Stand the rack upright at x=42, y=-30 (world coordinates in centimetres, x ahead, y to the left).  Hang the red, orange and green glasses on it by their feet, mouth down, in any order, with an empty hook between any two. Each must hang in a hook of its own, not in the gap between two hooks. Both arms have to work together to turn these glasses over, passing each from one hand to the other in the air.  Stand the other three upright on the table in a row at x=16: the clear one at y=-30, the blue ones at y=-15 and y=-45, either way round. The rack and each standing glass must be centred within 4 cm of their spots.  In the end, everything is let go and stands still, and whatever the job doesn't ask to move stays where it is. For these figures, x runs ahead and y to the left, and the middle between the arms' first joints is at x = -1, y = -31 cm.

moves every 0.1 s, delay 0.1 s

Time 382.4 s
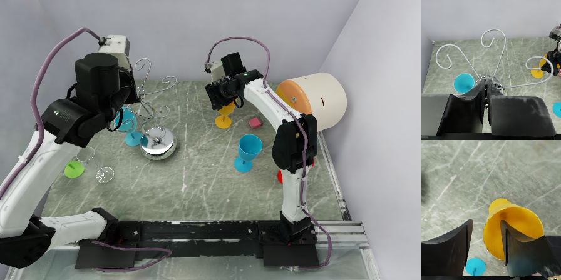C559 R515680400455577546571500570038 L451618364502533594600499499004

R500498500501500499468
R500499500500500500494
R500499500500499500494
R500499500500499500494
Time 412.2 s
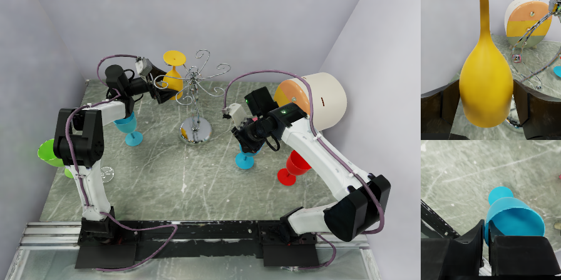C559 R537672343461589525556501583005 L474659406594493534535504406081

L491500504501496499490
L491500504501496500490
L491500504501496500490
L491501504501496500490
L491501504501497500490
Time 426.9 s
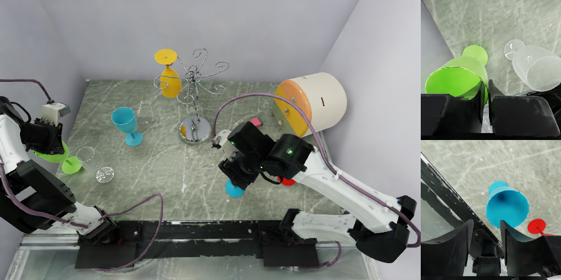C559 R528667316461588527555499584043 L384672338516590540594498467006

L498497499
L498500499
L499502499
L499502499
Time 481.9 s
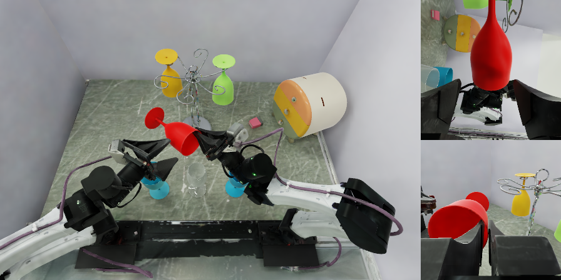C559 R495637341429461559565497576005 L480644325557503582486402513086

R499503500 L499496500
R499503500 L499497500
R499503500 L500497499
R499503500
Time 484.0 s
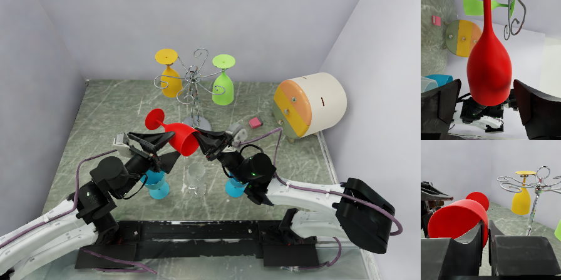C559 R495639341429462559564497576005 L483645332556504583487402514086

L510490509503503497500
L509492510502502497500
L506494506502502498500
L505493506502502497500
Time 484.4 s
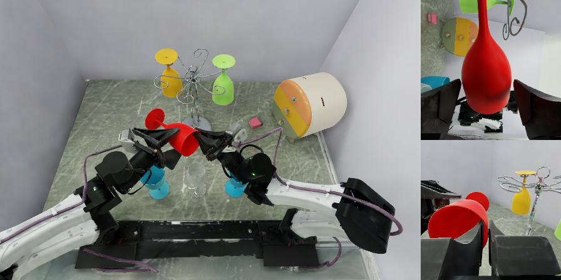C559 R495639341429462559564497576005 L485644334557503582487402513086

L505493506502502498500
L505494508502501498500
L506495508
L504496505
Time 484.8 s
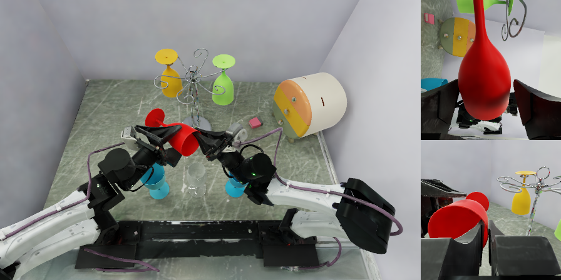C559 R495638341429462559564497576005 L487643336558502582486402513086

L502495503
L500494502502501498500
L499494501502501498500
L500495501
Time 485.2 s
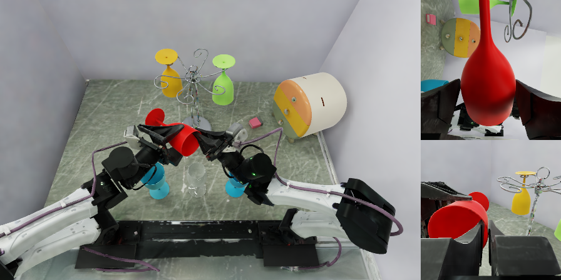C559 R495638341429462559565497576005 L488644337558503582487402513086

L500495501
L500496500
L500498500
hold
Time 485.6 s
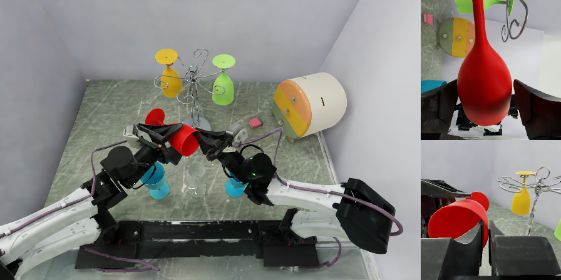C559 R495638341429462559565497576005 L488643338558501581486402512086

hold
hold
L500500500500500500460
L500500500500500500460
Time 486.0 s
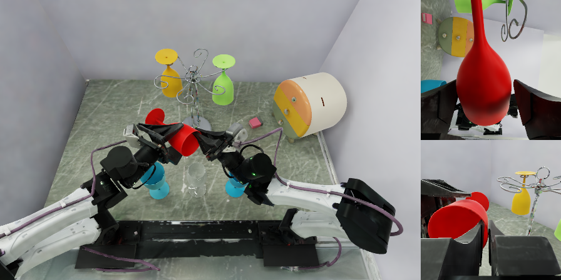C559 R495638341429462559565497576005 L488643338558501581486402512083

R499502501 L499499501500500499460
R499502501 L499500501500500499460
R499502501 L499499501500500499460
R499502501500500499524
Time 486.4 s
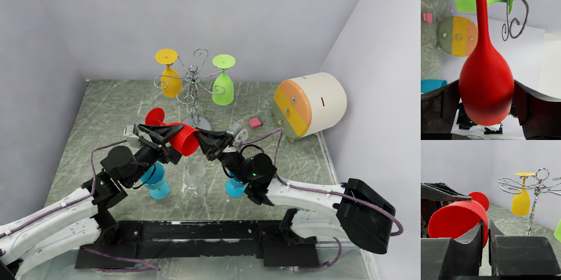C559 R495638341429461559565497576005 L488643337559501581486402512079

R499502501500500499524
R499502501500500499522
R499502500
R499502500
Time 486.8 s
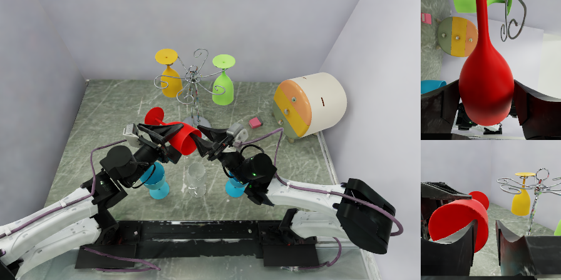C559 R495638341429461559565497576028 L488642338559501581485402511079

L501502499
L501502499
R502501498 L499502501
R506500495 L498503501
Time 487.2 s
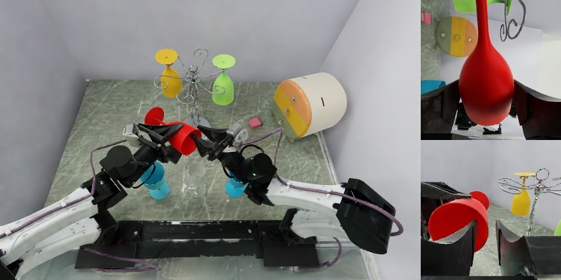C559 R495638341429461559565497576028 L488642338559500581485402511079

R514498488 L496503503
R523496481 L494503505500500502490
R527495478499500499500 L496501503504500506490
R525497479498500497500 L499500500507501510490
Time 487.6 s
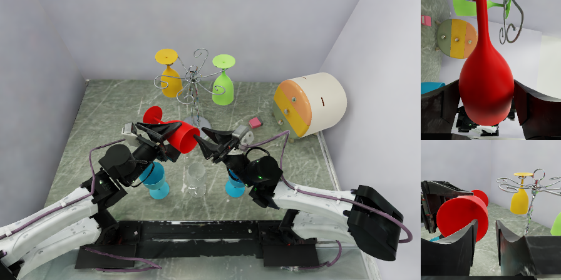C559 R500636338429460558565497576028 L486642339557500582485402511079

R519505484496499494500 L505496496512502516490
R514515489493500491500 L507492494515501521490
R511522493492500489500 L509488493518501524490
R511524495492500489500 L509488493519501526490
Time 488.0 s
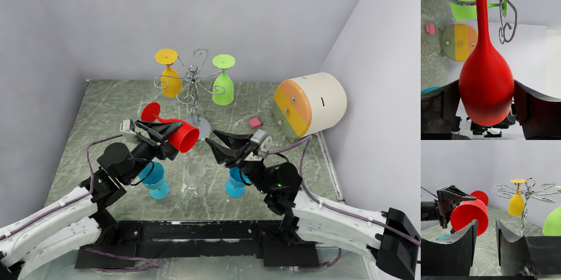C559 R507631333429459558564498577028 L487641339558499581495400502079

R512523496492500489540 L508493495519500527490
R513521497492499490540 L506496498519499528490
R514520497492499490540 L508499500519499529490
R514518496491499490521 L509500500519500530490
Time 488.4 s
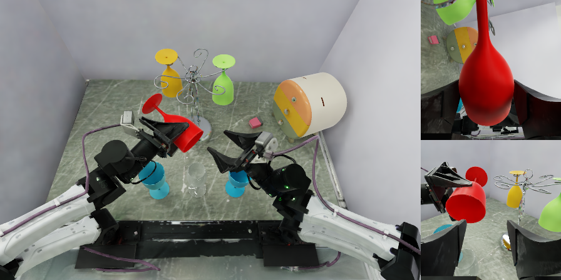C559 R512634331427467560564496576068 L489636338560496580515403483079

R513516494491498491517 L512502501519500530490
R513512493492498492507 L513504501518501530490
R515506493493498493500 L515508502518502529490
R516501492493498494500 L517510503518503530490
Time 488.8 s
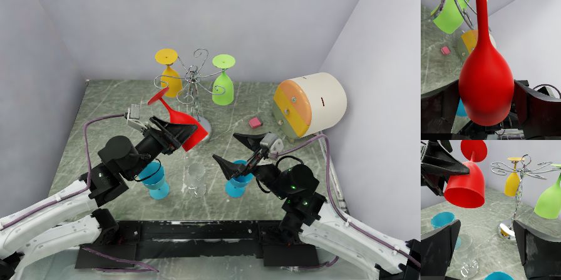C559 R517638329425476562564496577086 L493635338562496578537413466079

R516502490493498494500 L518512504518503529490
R516503489493498494500 L520512504518504529490
R517504487493498494500 L519512506518504528490
R518503488493499494500 L518511507519504528490
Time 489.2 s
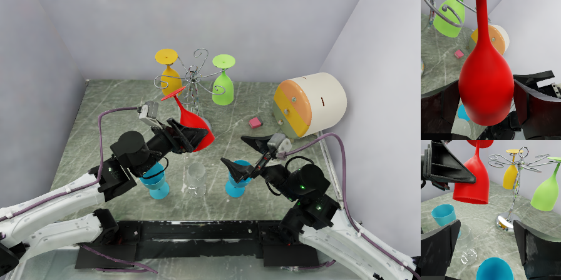C559 R523639327424483562564495577086 L498639340565501576555431453079

R519502487493499495500 L516510509519504527490
R517501487493499495500 L514508508518505524490
R514501488494499496500 L511505507515505520490
R511501488495498497500 L509502506513504516490
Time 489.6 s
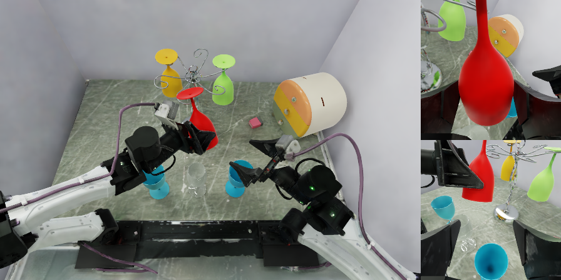C559 R529640325424490564564496576086 L503643343567507574568454443079

R509501489496498498500 L508499505512504513490
R509499490497499498500 L507499504511504512490
R508495490 L506499504510504511490
R507493491498499500500 L506497503508503508490
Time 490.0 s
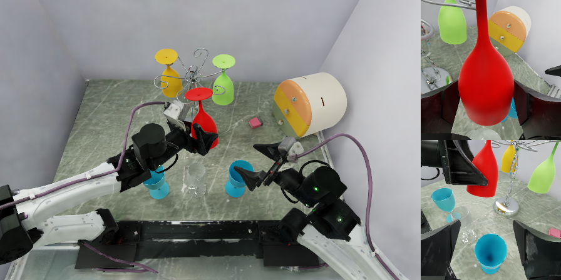C559 R531643323423496564564496577086 L504645345568509573571468438079

R507492492 L506496503508503508490
R508492493499500500500 L505497503507502507490
R505492493 L504496502506502506490
R503491494 L503496501504502504490
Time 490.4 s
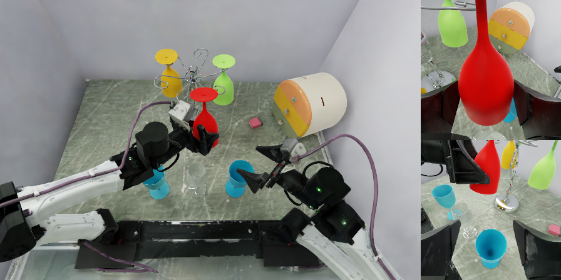C559 R533643322423499564564497577086 L505646346568510572572476435079

R502491496 L503495500503502502490
R502490497 L503495499503502501490
R502489497 L503496499
R502488497 L502496499
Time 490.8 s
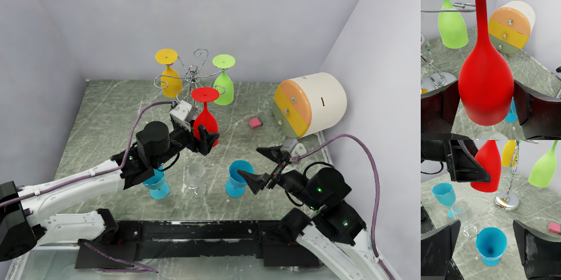C559 R534644321423500564564497577086 L505646347569510572572478434079

R502489498 L502496499
R501493498 L502496499
R500498499 L502497499
hold
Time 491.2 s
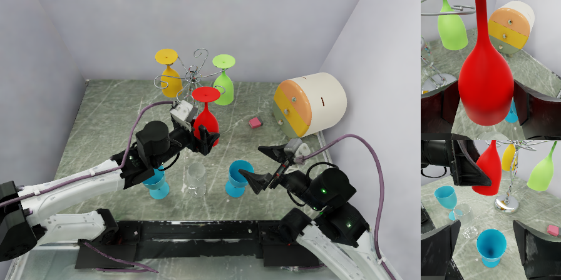C559 R534641320423498564564496577086 L506645347569510572572480433079

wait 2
L498512502498500502490
L497523504497500503490
L497531508497500503490
L495537512497500503490
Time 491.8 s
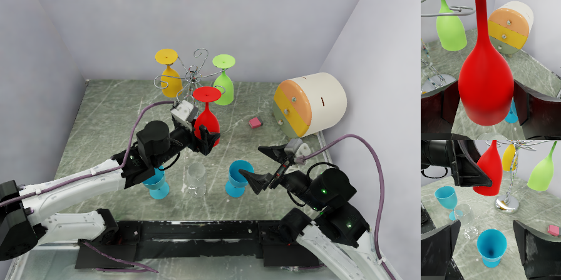C559 R534641320423498564564497577086 L506645347570509571571480433079

L493542515496500503490
L493541515496500503490
L494529517498500501490
L494519519
